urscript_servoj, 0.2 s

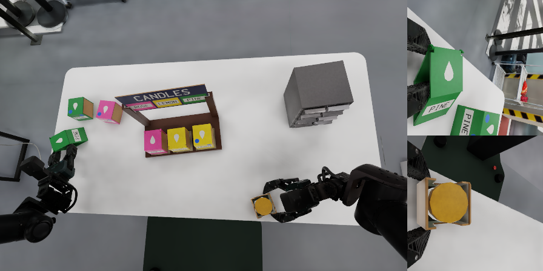R joints -92 -64 145 -80 -31 -37 42, 287 -285 14, -21 61 -76, 94 33 0, 65. L joints 99 122 26 -99 112 -59 44, 463 483 17, 75 41 -52, 47 -88 0, 40. Camera 305 -201 861, 24 16 -96, 4 -99 -15
servoj([-1.5973, -1.1227, 2.5228, -1.4018, -0.5331, -0.6472, 0.7317]) # right
rq_move(80) # right
servoj([1.7224, 2.1358, 0.4551, -1.7202, 1.9557, -1.0287, 0.7607]) # left
rq_move(147) # left

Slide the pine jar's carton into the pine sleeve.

servoj([-1.5954, -1.1215, 2.5221, -1.3997, -0.5346, -0.6480, 0.7331]) # right
rq_move(114) # right
servoj([1.7202, 2.1537, 0.4562, -1.7290, 1.9479, -1.0339, 0.7893]) # left
rq_move(181) # left
